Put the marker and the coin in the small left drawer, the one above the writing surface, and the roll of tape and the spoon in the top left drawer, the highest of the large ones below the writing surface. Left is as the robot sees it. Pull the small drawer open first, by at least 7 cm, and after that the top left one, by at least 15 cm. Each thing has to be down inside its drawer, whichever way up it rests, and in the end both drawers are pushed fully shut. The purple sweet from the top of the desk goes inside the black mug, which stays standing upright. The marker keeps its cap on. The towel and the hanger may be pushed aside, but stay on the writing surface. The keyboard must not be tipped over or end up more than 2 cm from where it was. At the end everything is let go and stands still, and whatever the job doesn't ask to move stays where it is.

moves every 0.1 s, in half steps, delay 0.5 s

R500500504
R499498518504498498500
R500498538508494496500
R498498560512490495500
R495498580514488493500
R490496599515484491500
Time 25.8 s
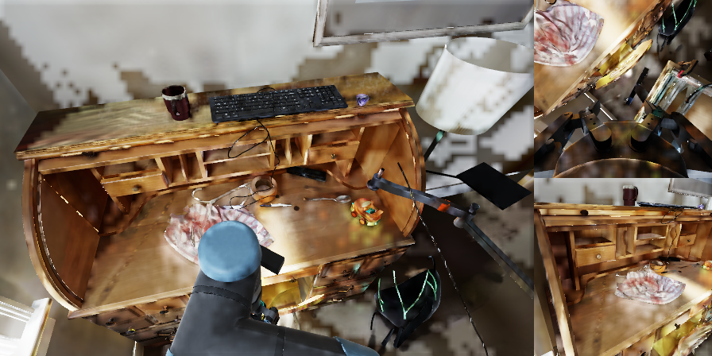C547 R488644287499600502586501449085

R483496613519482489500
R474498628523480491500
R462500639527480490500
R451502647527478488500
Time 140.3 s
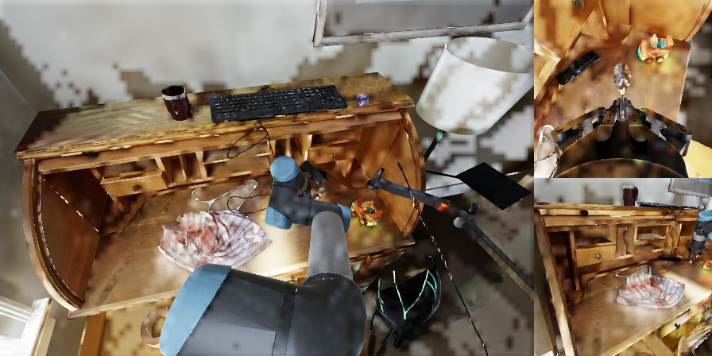C547 R538683390536588531556506417007

R420474377496462498493
R440486405496472498493
R462496440498482498493
R482502473498492500493
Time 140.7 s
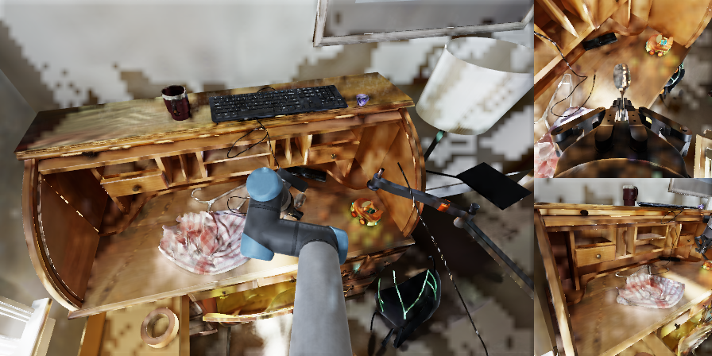C547 R516665363526589537579502439007

R494504494
R496504500
hold
hold
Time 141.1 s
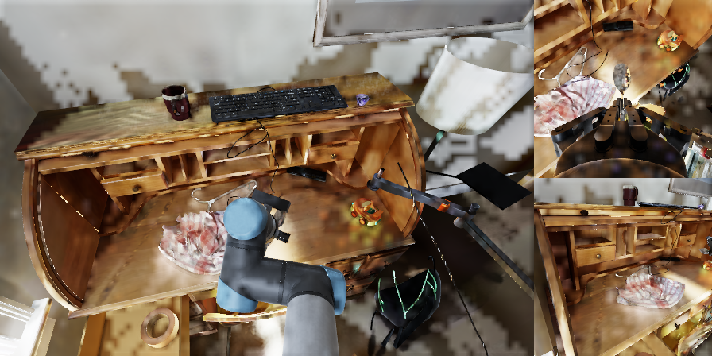C547 R503660342518590540591500458007

hold
hold
hold
hold
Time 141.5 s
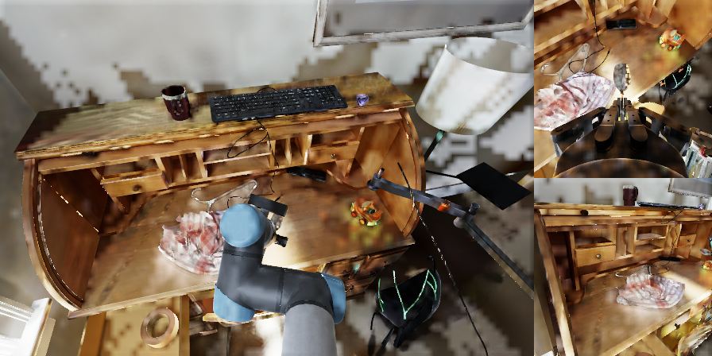C547 R501660340517590540592500460007

hold
R486502503500498500493
R448512503496488500493
R392526503492476502493
R333542496486462503493
R284556481482452503493
R251566457478444503493
R229572426476440501493
R223576393476436499493
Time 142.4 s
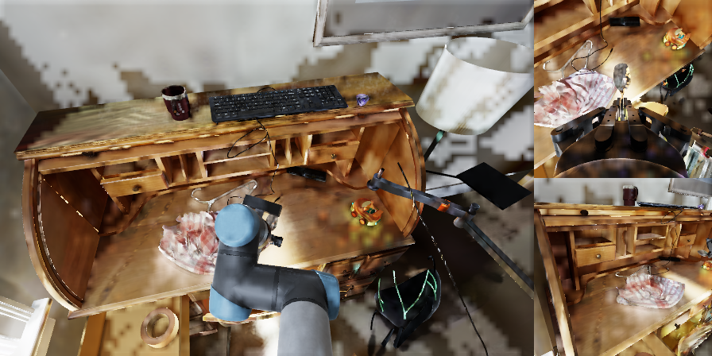C547 R495662340515591540593500464007

R229580360476434497493
R252578337478436495493
R281574323480442493493
R317568321482448493493
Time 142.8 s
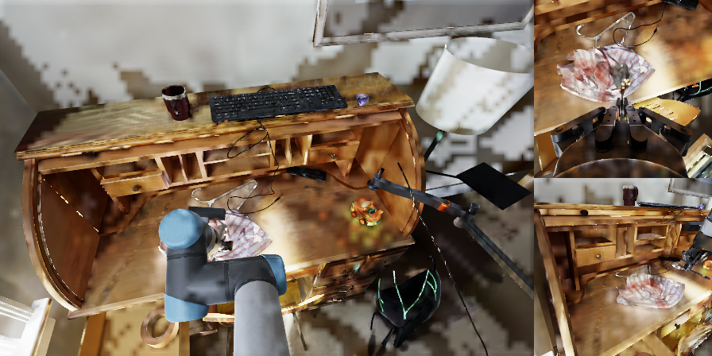C547 R456672335502595531600499494007

R358558334484456493493
R400544368488466495493
R441528415494478496493
R474512464496490498493
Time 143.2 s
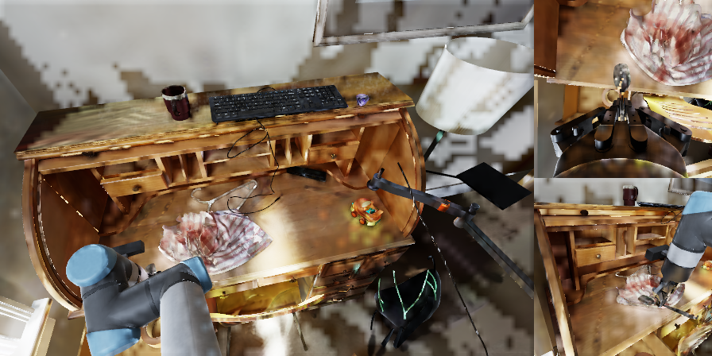C547 R408686309495599516594499534007

R494504492
hold
hold
hold
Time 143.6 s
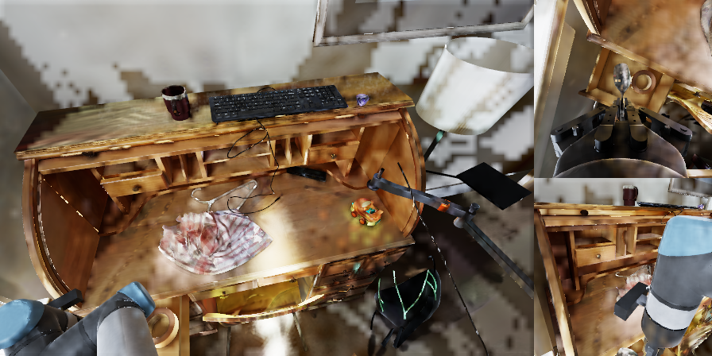C547 R383696282496600506582500557007

R496512500
R492524502
R490532503
R492528502
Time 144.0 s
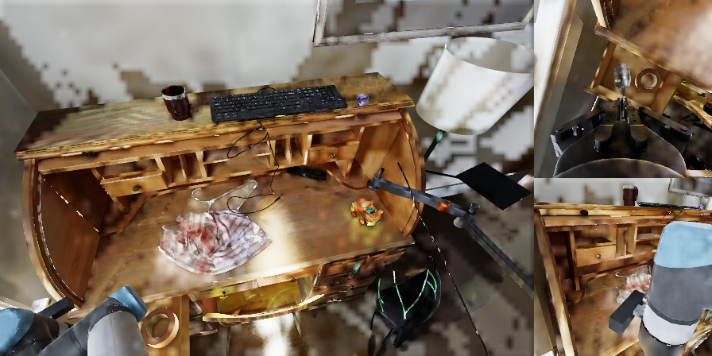C547 R381697279497600504580500560007

R490526501
R490528501
R488532501
R490526501
R490526501
